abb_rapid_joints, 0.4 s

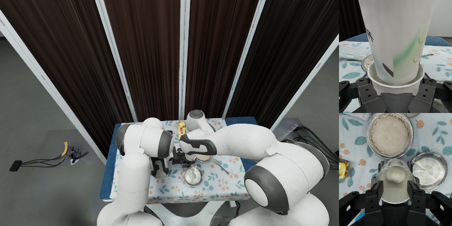R joints 12 1 16 -139 0 140 59, 431 -23 169, 0 0 -100, -97 -24 0, 42. L joints -15 35 4 -138 -113 103 127, 435 -39 53, 23 -95 -21, -97 -23 0, 66. Camera -96 75 1107, 66 4 -75, 2 -100 -3
T_ROB_R: MoveAbsJ [11.7,1.3,15.6,-139.1,-0.3,140.4,58.9], vmax, fine, tool0;
T_ROB_R: g_MoveTo 42.2;
T_ROB_L: MoveAbsJ [-14.7,34.9,4.2,-138.2,-113.2,102.8,127.3], vmax, fine, tool0;
T_ROB_L: g_MoveTo 65.9;

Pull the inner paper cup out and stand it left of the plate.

T_ROB_R: MoveAbsJ [11.7,-0.6,15.6,-138.3,0.7,137.7,58.0], vmax, fine, tool0;
T_ROB_R: g_MoveTo 42.3;
T_ROB_L: g_MoveTo 66.0;
